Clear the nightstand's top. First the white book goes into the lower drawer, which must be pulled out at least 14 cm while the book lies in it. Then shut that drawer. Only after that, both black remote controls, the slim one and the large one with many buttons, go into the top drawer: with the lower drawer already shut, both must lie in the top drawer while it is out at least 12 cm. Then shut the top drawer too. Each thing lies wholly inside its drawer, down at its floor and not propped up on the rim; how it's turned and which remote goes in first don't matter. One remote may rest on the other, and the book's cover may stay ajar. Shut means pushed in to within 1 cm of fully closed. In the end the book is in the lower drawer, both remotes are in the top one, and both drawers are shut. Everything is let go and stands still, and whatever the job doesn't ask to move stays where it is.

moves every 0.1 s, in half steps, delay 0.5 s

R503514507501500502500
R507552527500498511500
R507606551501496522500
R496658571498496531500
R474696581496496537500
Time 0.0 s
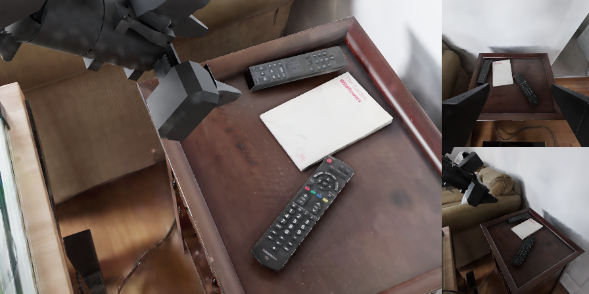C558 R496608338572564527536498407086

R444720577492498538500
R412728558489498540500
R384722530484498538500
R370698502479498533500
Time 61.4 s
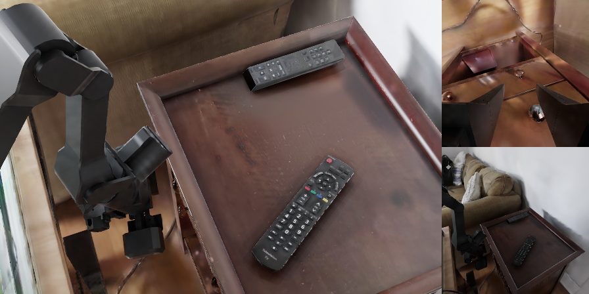C558 R470719357531591528477479595044

hold
hold
hold
hold
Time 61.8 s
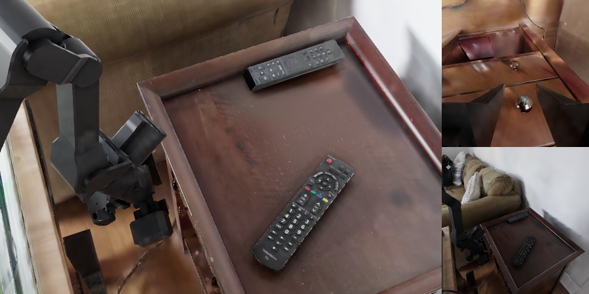C558 R471716360538589527465487593044

R511500504501498491500
R521498508502494480500
R522496510502494480500
R521498508503494477500
R524498509503492471500
R517496508502494480489
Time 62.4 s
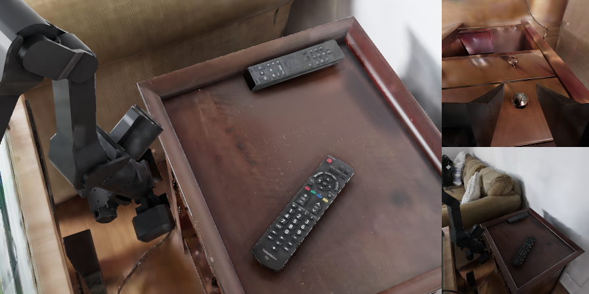C558 R472716361539588527464487592044

R509498505499498494489
R503502501501500502488
R503500503500500500493
R503500501499500498473
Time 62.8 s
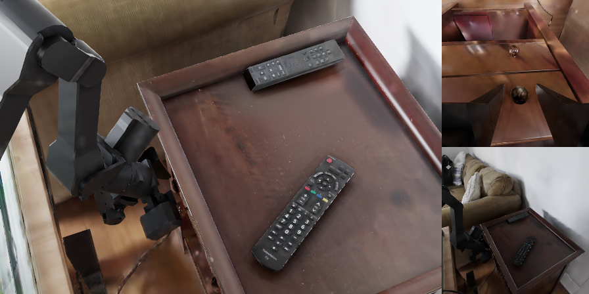C558 R478715363554578532456493590040

R502498504502500499476
R500500504502500499478
R500500504503498501479
R500498504500498500479
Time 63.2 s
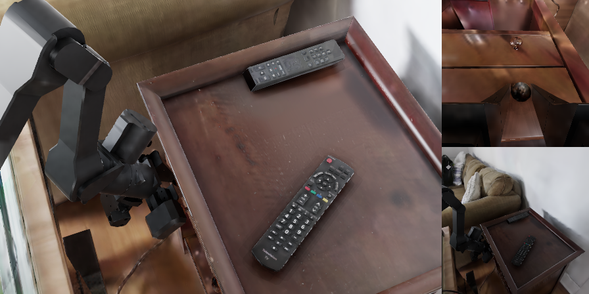C558 R478716363555578531457494590025

R489500500499498507490
R479500496496498515490
R470500491493498518490
R468502492493498520490
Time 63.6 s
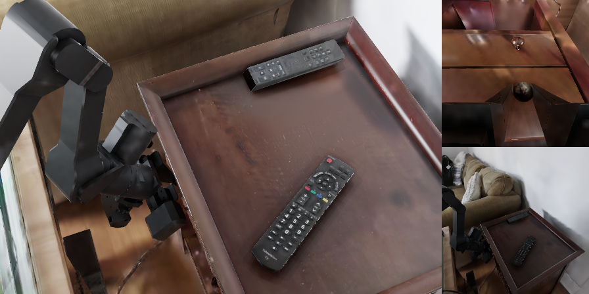C558 R479716362555578531457495590022

R470500491493500518490
R473500494492500517490
R473500494492500517490
R475500493492500517490
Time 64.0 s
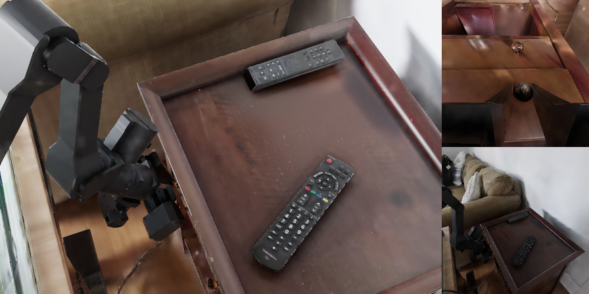C558 R475716361547584527457494590022

R470500491490500517490
R475500493491500515490
R475500493489500516490
R473500494487500516490
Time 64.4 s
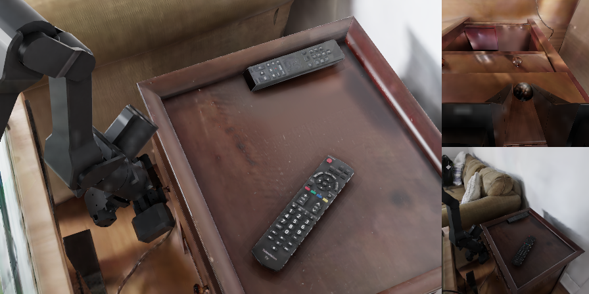C558 R469716358537590522459495591022

R470500491486502519490
R481500495492500512490
R492498501
R495498504
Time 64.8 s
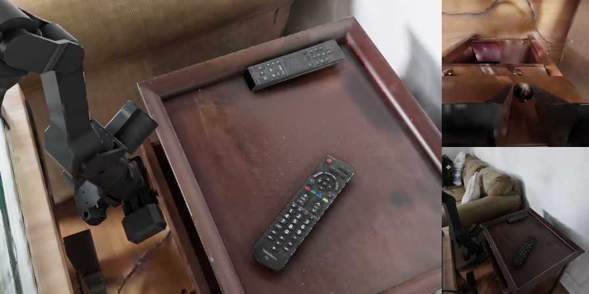C558 R465717357529595515460497592022

R494498502
R494498502
R496498502503500501514
R497498503503500501513
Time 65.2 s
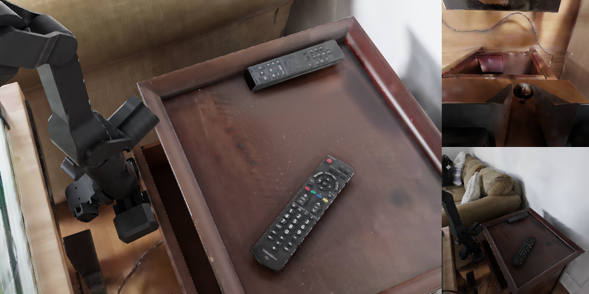C558 R461717355521597508461500592022

R500498504502500499513
hold
hold
hold
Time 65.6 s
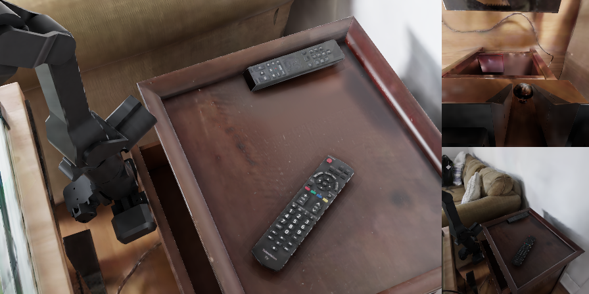C558 R460717355521597510461499592029

hold
R499488498499500503500
R499476498498500505500
R499472498498498505500
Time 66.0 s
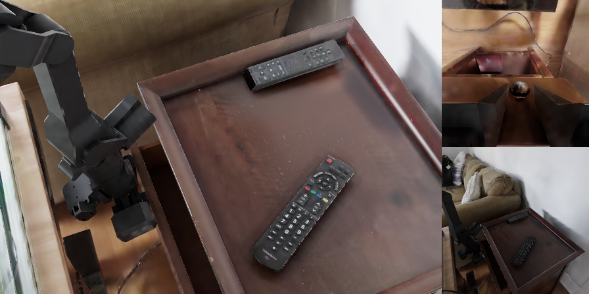C558 R460716356521597510461499592034

R498472496498498505500
R502470499498500505500
R500470500
R499470498498500505500
R499470498
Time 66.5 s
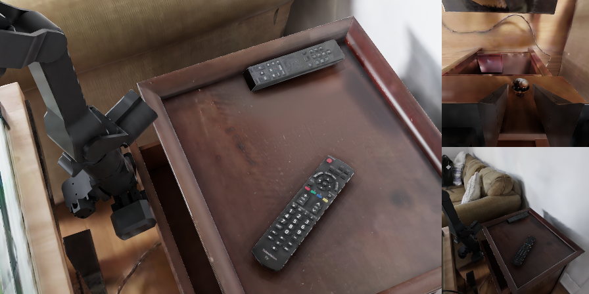C558 R460712355518598509461499592034

R499482498
R504482500498500501489
R509478501500500500489
R513472501
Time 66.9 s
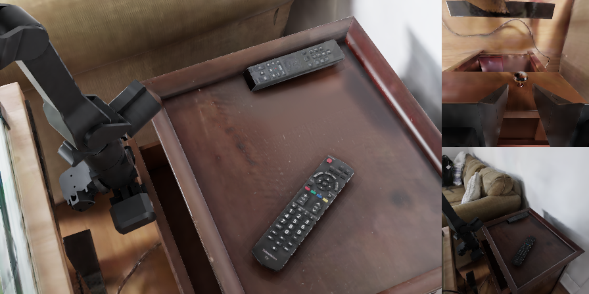C558 R460706355515599508461498592034

R513474499
R508484499
R503494501
hold
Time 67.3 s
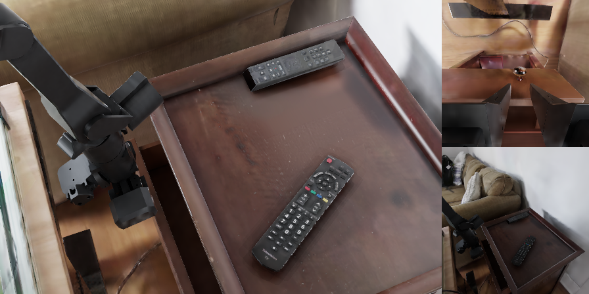C558 R461702355514599508461499592021

hold
hold
R512500503503500492500
R523500508506500484500
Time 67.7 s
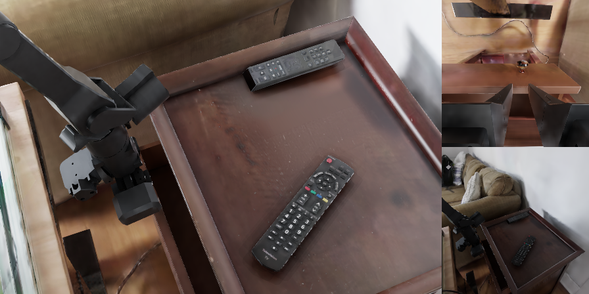C558 R463699354514599508461498592022

R530500509507500482500
R525498507504500485500
R525500507505500487494
R527500506506500484494
R527500506506500484500
R519510505505500487500
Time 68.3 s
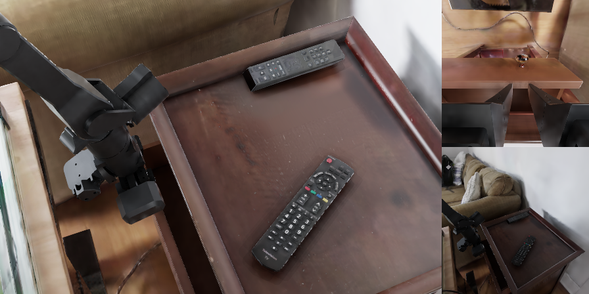C558 R467699356524596512461498592022

R515520504505500487500
R510518502502500490500
R502514499499500498500
R495516498498500505500
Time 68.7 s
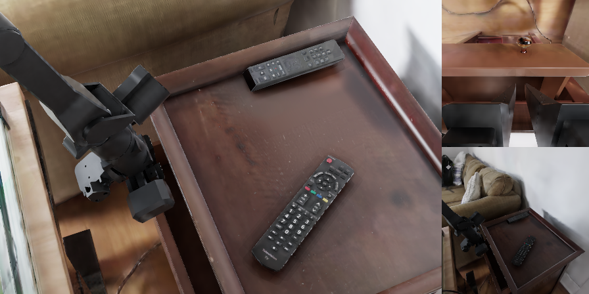C558 R472699358533593516461498592017

R493516499498500505500
R491516499498500505500
R489510496497500508500
R488506492496500511500
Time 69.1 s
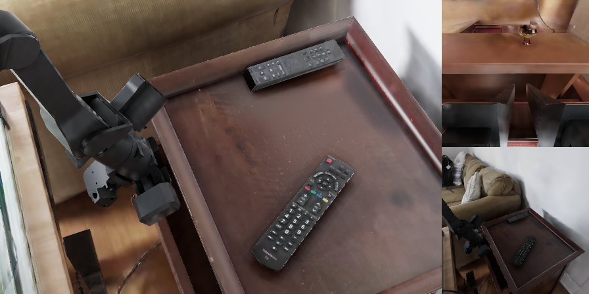C558 R474702358537591517461499592016

R485504491496500511500
R484504489495500509500
R478504485495500513500
R471504484493498518500
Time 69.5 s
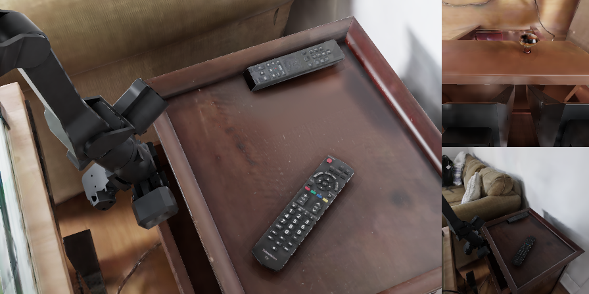C558 R472705357534593516461499592016

R471504482493500520500
R472504481493500520500
R470504480493500520500
R470502480493498520500
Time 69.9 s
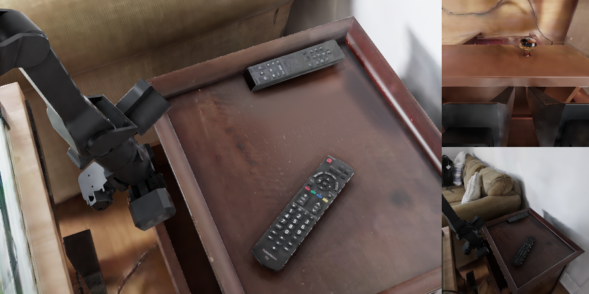C558 R469705356526596513460498592016

R472502481493500520500
R473502483493500518500
R473502483493500518500
R471502482493500520500
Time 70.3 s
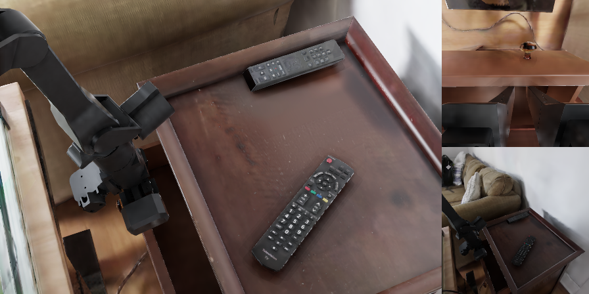C558 R464705353515598510461496592016

R473502483492500523500
R473502483492500523500
R473502483491500524500
R471502482491500525500
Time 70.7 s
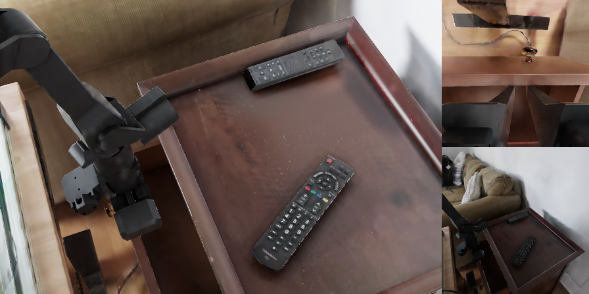C558 R459705350502600506461495592016

R473502483492500523500
R481502486494500516500
R488500492496498511500
R491500493497500508500
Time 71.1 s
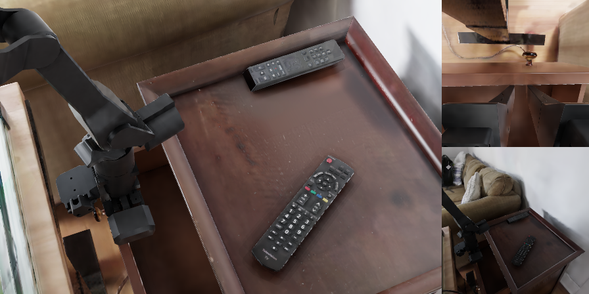C558 R453706347485599501462494592016

R490500491495500509500
R491498495496500506500
R497494497
R499492498
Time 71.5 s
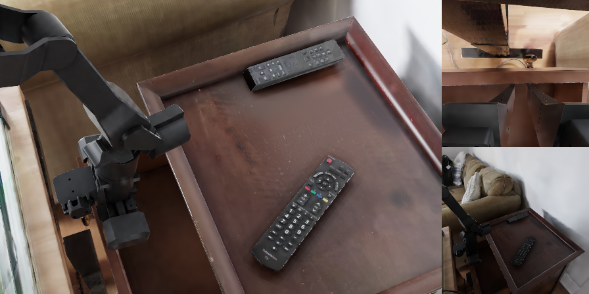C558 R450706345475597497463493593016

R499492498
R504484498501500497529
R508476499502500495529
R510472498502500495517
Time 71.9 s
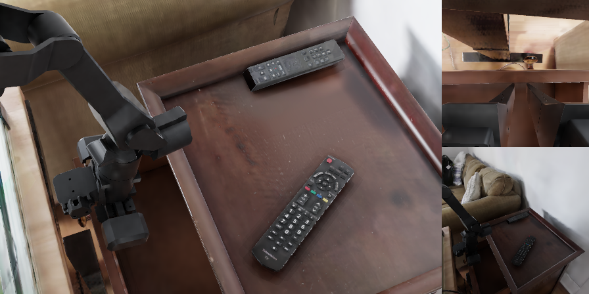C558 R449705344472596496463493593016

R511472500
R513472499500500496500
R513472499501500493500
R511474500502500495500
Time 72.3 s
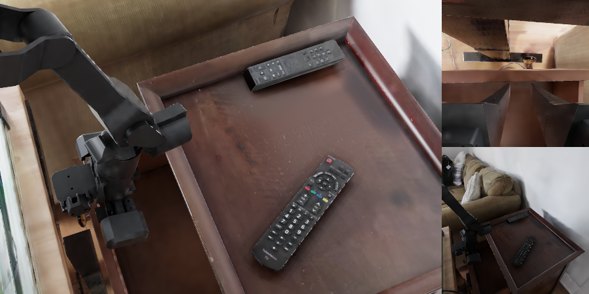C558 R450702344473596497463493593048

R506484499
R508482499502500495511
R510478498503500492511
R512474497504500489505
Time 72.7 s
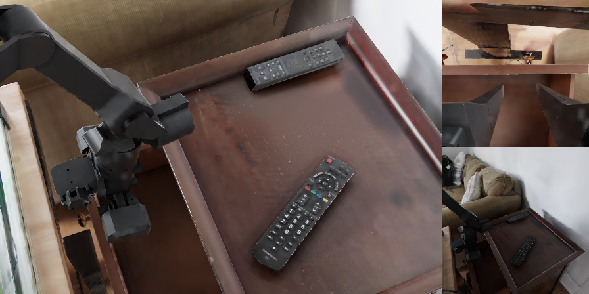C558 R453696344477597498463493593046

R507478497503500492500
R510478498502500490515
R510476498502500490515
R512472497504500489506
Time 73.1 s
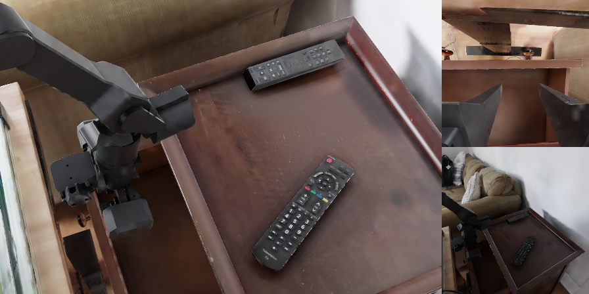C558 R454692344480598500463493593059

R510472498504500489500
R507480497503500492500
R504492498497546499500
R499498498493592505500
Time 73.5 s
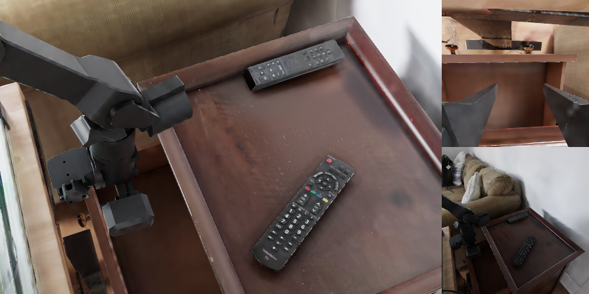C558 R457687344487599502462493592072

R500500500492618506500
R500500500492616506500
R500500500493616505500
R499500498492618506500
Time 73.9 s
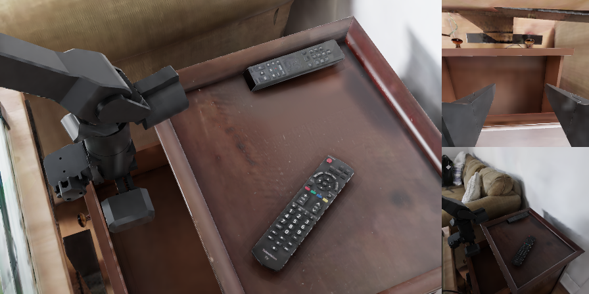C558 R458683344492600504469493595070

R500500500492616506500
R500500500492616506500
R500502500491616504500
R500500500493616503500
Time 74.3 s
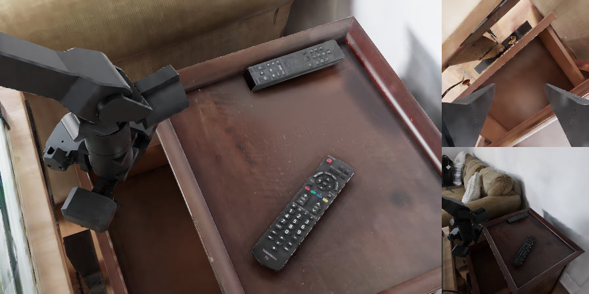C558 R459683343493600504558501582070

R500500500496570502500
R502500499498524501500
hold
hold
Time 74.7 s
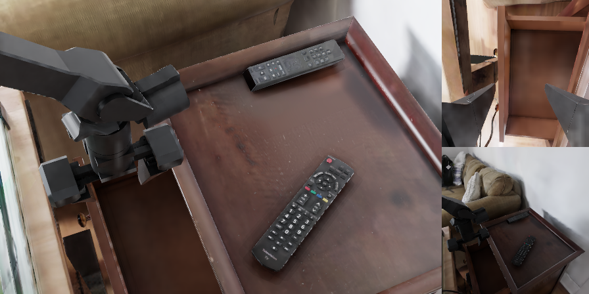C558 R459683341494600502599506513070

hold
hold
R514498503504504498500
R558494508511518495500
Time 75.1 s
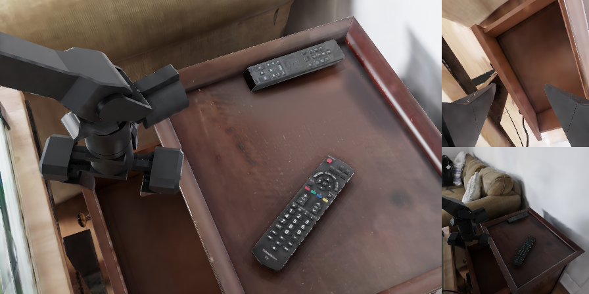C558 R459683341494600502600506493070

R617488508520538491500
R667484498527550486500
R697480472529558481500
R702480439528558479500
R684480416525552478500
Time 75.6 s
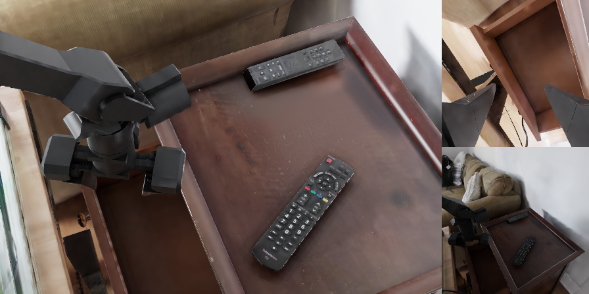C558 R463683342495600505599505489070

R645486416521540482500
R588492441512526488500
R535496474505510496500
R505500496
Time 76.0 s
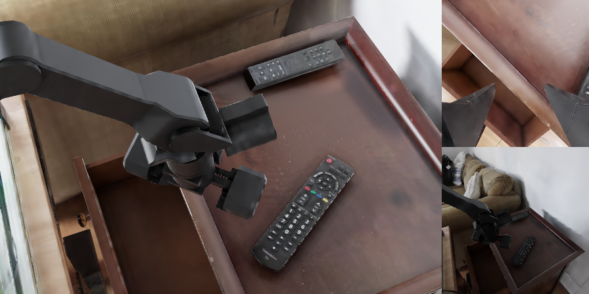C558 R499680336512597522588500452070

hold
hold
hold
hold
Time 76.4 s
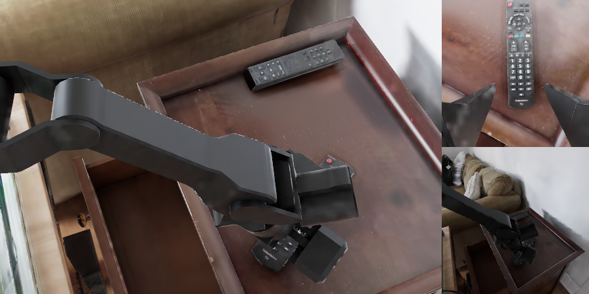C558 R518679324526593527576498435070

R502512499
R503526501500496500500
R501532502
R501530502500494500500
R501526502
R503526503
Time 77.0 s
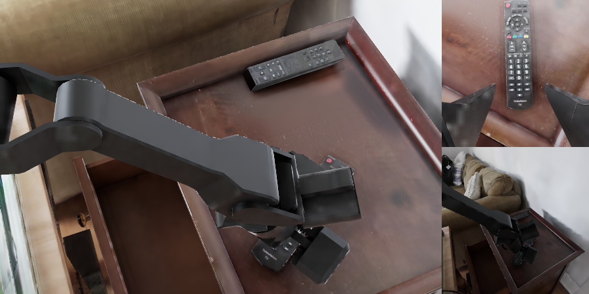C558 R519680324525593527577498436070

R503528503
R503528503
R501524502
R501514502
